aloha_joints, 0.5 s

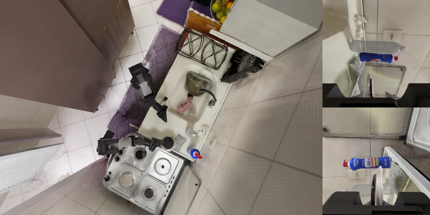R joints 33 109 36 65 24 93, 419 -73 186, 98 15 -13, -13 -3 -99, 19. L joints -37 98 25 67 -25 -94, 361 74 212, 97 -21 -9, 10 1 100, 43. Camera 345 42 1466, -5 9 -99, 89 46 0
[-0.651, 1.707, 0.429, 1.176, -0.435, -1.643, 0.58, 0.568, 1.911, 0.630, 1.133, 0.411, 1.624, 0.26]

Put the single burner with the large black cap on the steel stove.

[-0.478, 1.263, 0.326, 0.628, -0.237, -1.634, 1.00, 0.113, 2.053, 0.635, 1.238, -0.075, 1.541, 0.00]
